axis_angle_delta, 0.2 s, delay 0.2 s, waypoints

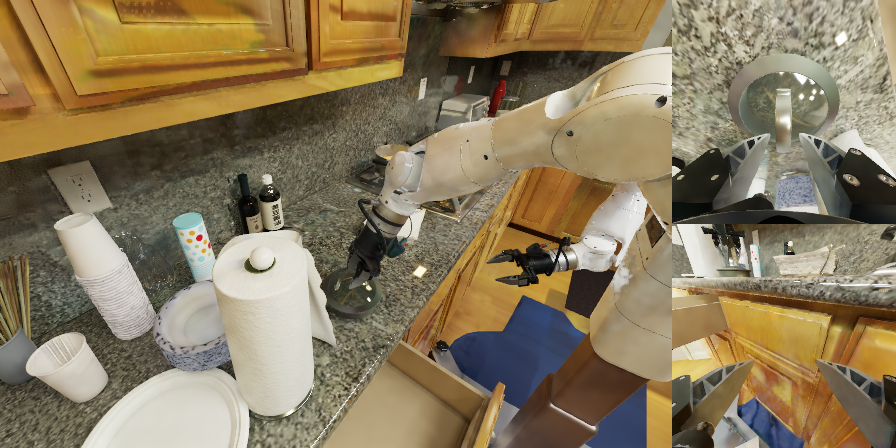R 265 -198 -91, 81 48 -33, 51 -86 1, 78. L 554 253 71, 29 28 -91, -69 72 0, 38. Camera 290 682 580, 48 -67 -57, -81 -58 0

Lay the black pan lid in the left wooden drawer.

right position: 0.0 0.0 0.0; gripper: 7.8
left position: 0.0 0.1 0.0; rotation: -0.18 -0.80 0.57 0.1; gripper: 0.4
